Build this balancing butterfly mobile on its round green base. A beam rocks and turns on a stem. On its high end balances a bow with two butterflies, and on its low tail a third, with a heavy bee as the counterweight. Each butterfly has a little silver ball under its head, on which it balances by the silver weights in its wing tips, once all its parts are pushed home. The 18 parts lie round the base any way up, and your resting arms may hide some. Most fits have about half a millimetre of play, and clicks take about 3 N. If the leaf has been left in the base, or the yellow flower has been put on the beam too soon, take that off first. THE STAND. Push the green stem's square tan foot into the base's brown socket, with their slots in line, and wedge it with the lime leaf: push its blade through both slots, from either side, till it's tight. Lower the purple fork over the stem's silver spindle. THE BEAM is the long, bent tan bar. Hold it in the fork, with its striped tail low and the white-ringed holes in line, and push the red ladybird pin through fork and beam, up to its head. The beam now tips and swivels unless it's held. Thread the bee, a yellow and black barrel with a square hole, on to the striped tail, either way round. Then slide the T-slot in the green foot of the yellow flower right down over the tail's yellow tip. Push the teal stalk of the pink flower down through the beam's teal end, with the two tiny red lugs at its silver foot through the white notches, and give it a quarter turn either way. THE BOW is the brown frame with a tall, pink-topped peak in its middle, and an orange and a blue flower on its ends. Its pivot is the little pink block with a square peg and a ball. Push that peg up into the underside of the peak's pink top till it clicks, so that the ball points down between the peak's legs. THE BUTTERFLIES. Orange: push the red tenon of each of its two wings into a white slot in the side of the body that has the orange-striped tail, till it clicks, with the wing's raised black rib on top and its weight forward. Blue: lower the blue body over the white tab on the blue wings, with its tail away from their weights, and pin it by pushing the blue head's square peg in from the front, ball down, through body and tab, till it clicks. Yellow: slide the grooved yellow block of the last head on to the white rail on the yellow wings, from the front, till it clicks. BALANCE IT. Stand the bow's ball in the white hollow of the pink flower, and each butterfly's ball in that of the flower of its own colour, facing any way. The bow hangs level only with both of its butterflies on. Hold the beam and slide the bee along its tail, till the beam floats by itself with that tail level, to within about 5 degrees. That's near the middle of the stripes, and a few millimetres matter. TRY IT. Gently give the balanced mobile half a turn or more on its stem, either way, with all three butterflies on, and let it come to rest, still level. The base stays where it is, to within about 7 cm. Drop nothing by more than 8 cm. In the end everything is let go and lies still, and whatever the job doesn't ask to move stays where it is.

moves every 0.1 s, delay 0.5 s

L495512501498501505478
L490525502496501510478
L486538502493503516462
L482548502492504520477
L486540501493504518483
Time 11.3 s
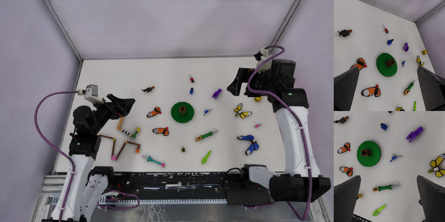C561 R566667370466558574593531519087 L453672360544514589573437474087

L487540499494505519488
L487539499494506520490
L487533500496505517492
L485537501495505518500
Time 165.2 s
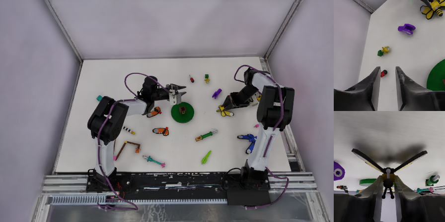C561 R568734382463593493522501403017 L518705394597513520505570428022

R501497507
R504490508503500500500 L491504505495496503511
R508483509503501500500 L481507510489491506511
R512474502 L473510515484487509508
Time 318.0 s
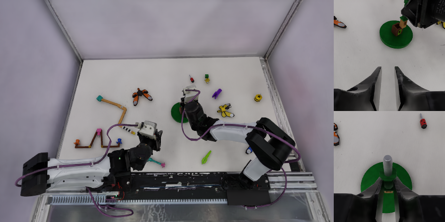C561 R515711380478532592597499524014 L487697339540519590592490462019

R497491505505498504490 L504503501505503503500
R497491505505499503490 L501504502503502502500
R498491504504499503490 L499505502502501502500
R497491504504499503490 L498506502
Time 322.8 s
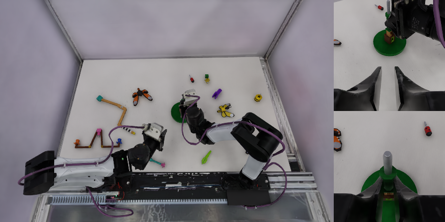C561 R513717383475523594597500526015 L491696339547513587588500452019

R501512497497500498490
R501511497497500498490
R501511497497500498490
R501511497497500498490
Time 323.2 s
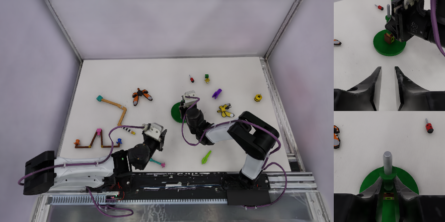C561 R513718382474522594597501526015 L491696339547513587588500452019

R501511497496500498490
R501510497496500498490
R501510497496500497490
R501510497497500497490
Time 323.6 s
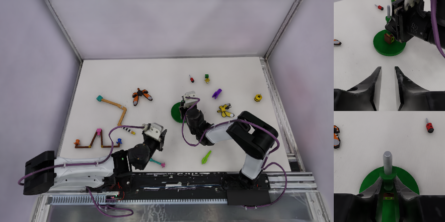C561 R513718382474522594597501526015 L491696339547513587588500452019

R501510497497500497490
R501509498497500497490
R502509498497500498490
R501511497498500498490
R500513495498499499490
R500513495
R501512496
R501512496
R501512496
R501512496
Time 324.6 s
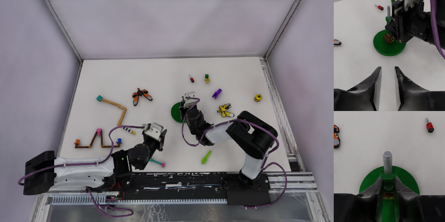C561 R513718382475522594597501526015 L491696339547513587588500452019

R501512496
R501512496
R501512496
R502513496500499498490
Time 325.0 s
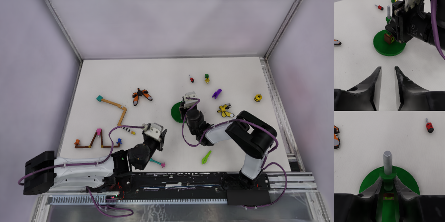C561 R513719382475521594597502526014 L491696339547513587588500452019

R502515496503500498490
R502514496503500498490
R502513497
R502511497499499497490
R502510497499498497490
R502509497499499497490
R501509496498498497490
R501509496498498497490
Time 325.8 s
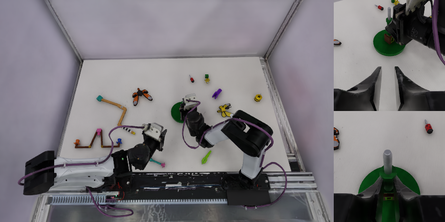C561 R513720382475517595597501525015 L491696339547513587588500452019

R502509497498499497490
R501505498499499498490
R500502499500500500490
R500502500500500500514
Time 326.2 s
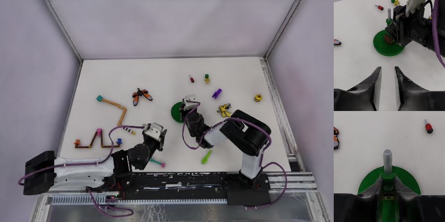C561 R513720382475517595597501525014 L491696339547513587588500452019

R500502500499500499512
R501502500499500499511
R499493501
R497485502504500504500
R497485502504499504500
R501481490504500505500 L500500500500500500514
R506478477504500505500 L500500500500500500514
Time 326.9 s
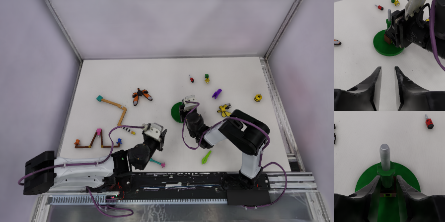C561 R514725381476522595597498525026 L491696339547513587588500452019

R520474480502503503500 L500500500500500500511
R532469489501505502500
R541466504500508501500
R534474506500507501500
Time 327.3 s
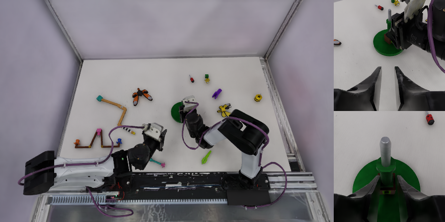C561 R514725381476522595597498525026 L491696339547513587588500452021

R536482507497507499500 L502500500
R535488505495505497500 L504499501
R541486506494505496500 L505499501499500500500
R533484505497504498500 L505498501
